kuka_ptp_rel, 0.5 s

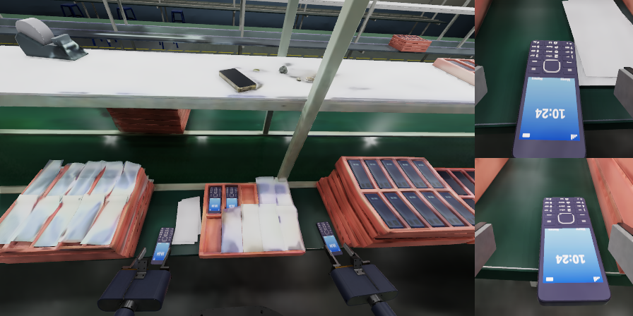R joints 58 -93 -78 -99 43 1 -37, 373 -383 57, 91 5 -41, 5 -100 0, 72. L joints 80 59 -9 -105 47 84 -105, 386 273 64, 87 -5 -50, -5 -100 1, 80. Camera 203 37 754, 67 -8 -74, -6 -100 5

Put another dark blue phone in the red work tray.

R: PTP_REL {A1 0.59, A2 0.57, A3 -0.43, A4 1.68, A5 4.88, A6 -1.33, A7 -4.29}
R: GRIP(71.8)
L: GRIP(80.2)
